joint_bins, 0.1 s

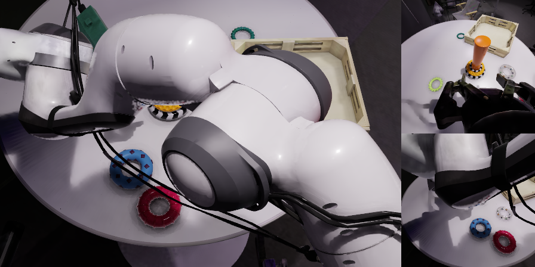R joints 34 50 13 -76 -51 101 -49, 601 337 132, 28 -63 -72, -91 -42 1, 88. Camera -44 265 979, 51 -5 -86, -10 -100 0

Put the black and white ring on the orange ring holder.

done
